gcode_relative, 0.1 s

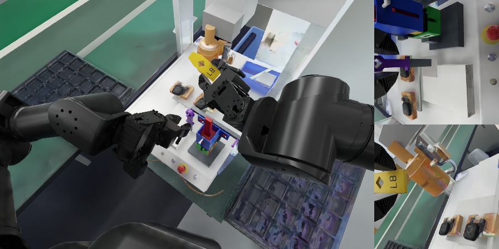R 514 26 314, 78 43 -44, -62 49 -62, 33. L 410 75 176, 61 -25 -75, 39 92 1, 26. Camera 160 -9 711, 42 12 -90, 26 -96 0

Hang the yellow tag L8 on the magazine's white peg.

T1 G91 G1 X0.4 Y-0.2 Z-0.6 A0.0 B0.0 C0.0 S23.0
T2 G91 G1 X-0.3 Y0.8 Z5.4 A-0.4 B0.2 C0.0 S27.3
